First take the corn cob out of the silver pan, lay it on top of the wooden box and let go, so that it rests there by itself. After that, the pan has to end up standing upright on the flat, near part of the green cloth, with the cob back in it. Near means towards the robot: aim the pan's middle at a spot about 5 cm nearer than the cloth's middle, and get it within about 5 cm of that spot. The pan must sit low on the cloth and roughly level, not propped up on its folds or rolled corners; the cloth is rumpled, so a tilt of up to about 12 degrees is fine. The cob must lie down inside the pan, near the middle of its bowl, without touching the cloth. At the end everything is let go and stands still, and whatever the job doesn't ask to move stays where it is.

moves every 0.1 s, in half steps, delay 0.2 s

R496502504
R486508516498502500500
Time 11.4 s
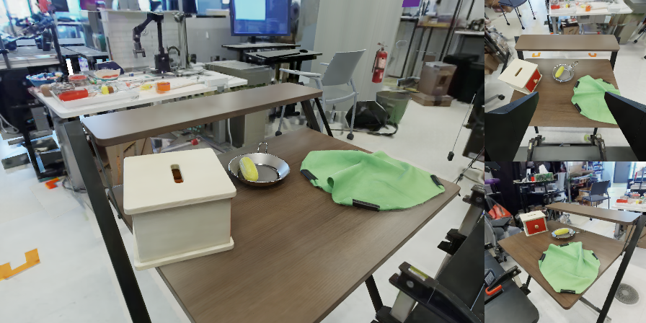C527 R560493343452564559578500563086

R470512534496506502500
R453522552494508503500
R441534563492510503500
R430546572491512505500
R420560579491516505500
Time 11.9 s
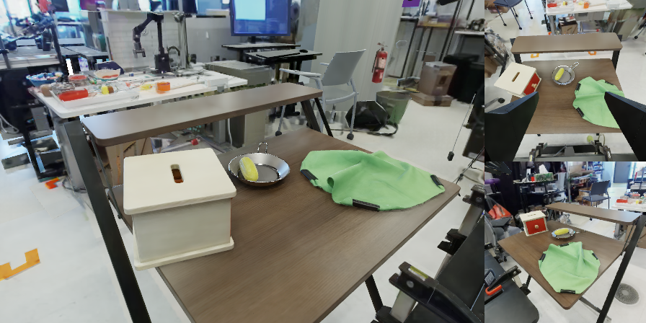C527 R553497351453566559580503560086

R415574582491516505500
R410592581491516505500
R408606577489518505500
R409620571489518505500
R416628562491518505500
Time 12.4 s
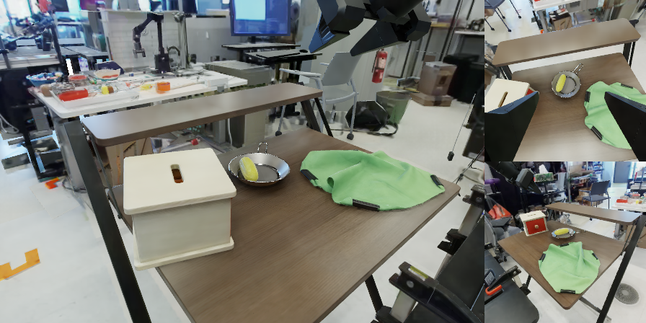C527 R533517371459570559587510548086

R425634551492516505500
R436632539494516505500
R445626528494514505500
R458612521494512505500
R467594514496510504500
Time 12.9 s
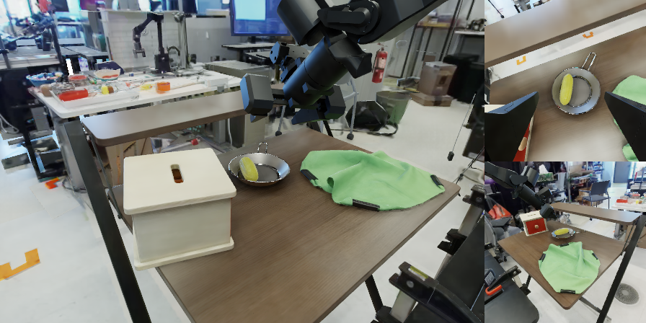C527 R515551383466573560593516533086

R477570507498508502500
R488542503
R496514502
hold
hold
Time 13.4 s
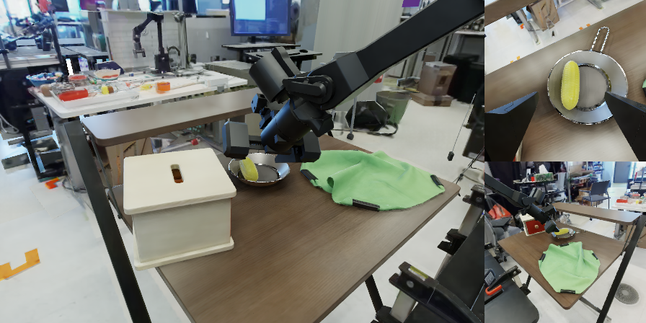C527 R509570385469574560595518527086

hold
hold
R497508508498502500469
R494518517496504500469
R494522521496504500483
R494522519496504500505
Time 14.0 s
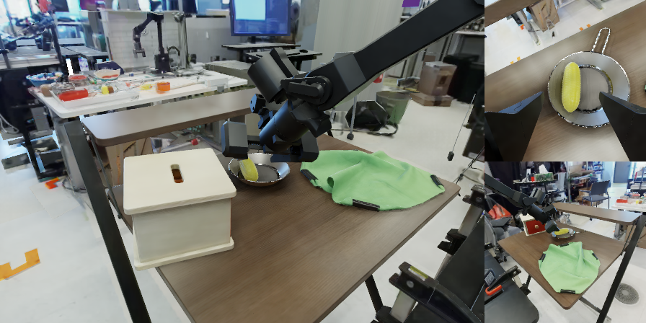C527 R508571387470574560595518525051

R492522517496504498500
R494516517
R492516515
R492522517
R492522519
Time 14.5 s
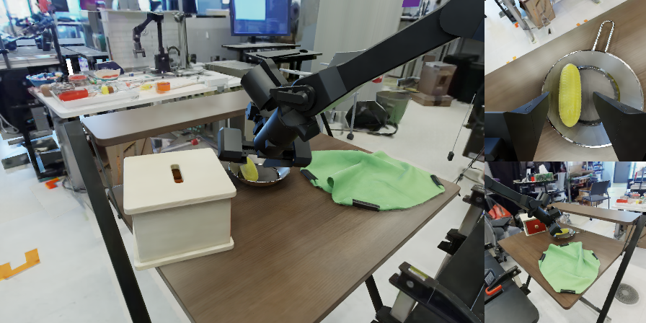C527 R507576391472576559596518522055

R495516511
R494508505498500500493
R496506504500500500493
R496504502500500500489
R498504500500500500493
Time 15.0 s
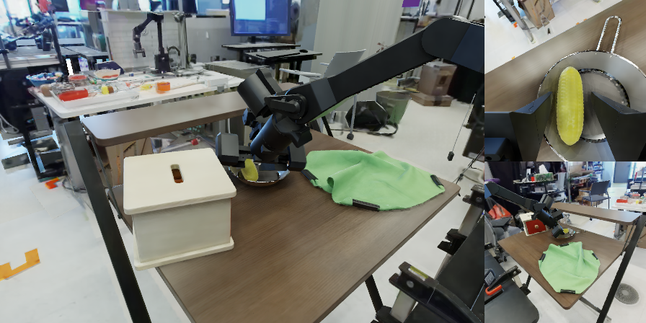C527 R506580394472576559596519522048

R500502500500500500473
R500500500500500500480
R500500500500500500487
R500500500500500500493
R500502498500500500493
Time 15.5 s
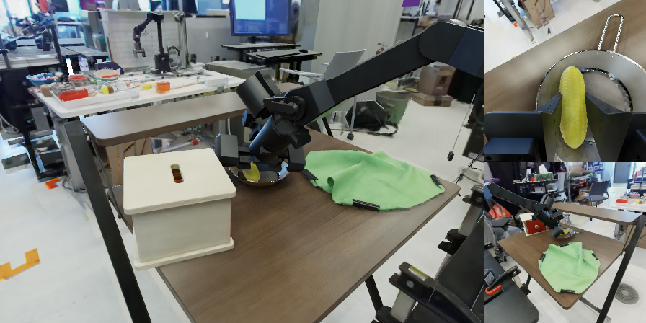C527 R505580394472576559596519522022

R500500500500500500493
R511464495
R521428490
R527412487
R527408489
R526416485
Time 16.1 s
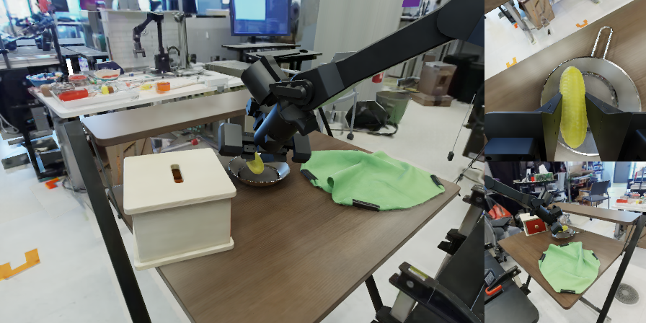C527 R508572393472576559596519521022

R527414487
R529414487
R527414487
R517448494
R506484497
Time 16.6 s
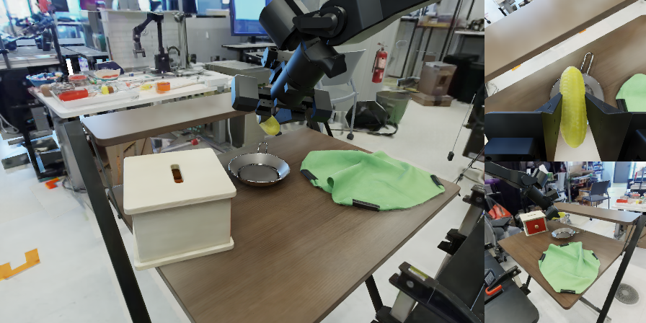C527 R514549390472576559596519521022

hold
R498502498
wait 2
R471504479500488496490
R405508422505458489490
R334514352508426485504
